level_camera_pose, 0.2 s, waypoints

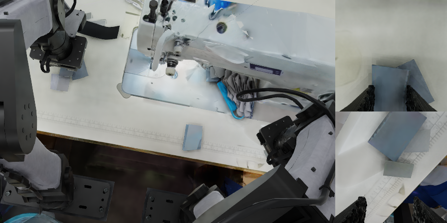R 304 653 112, 9 100 3, 44 -1 -90, 47. L -145 690 315, 5 99 10, 98 -3 -18, 33. Camera 708, 11 95 28, 99 -12 0
R576663278509600503544499410047 L464672329505599510598497482033

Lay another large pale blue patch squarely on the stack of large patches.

R580663278512599504538499407046 L463663330503599513598500482031
